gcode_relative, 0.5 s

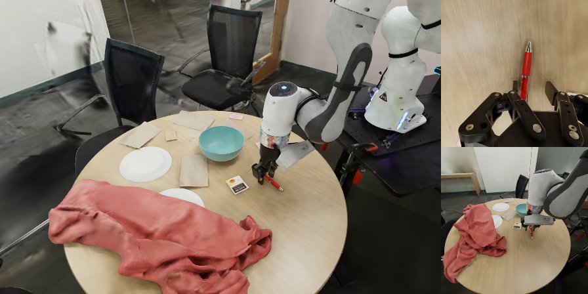R 522 61 19, 0 -1 -100, 94 35 0, 48. Camera 878 616 699, -25 -72 -65, -95 32 0

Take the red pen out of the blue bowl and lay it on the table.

G91 G1 X0.4 Y1.0 Z59.5 A-0.1 B0.1 C0.0 S75.6
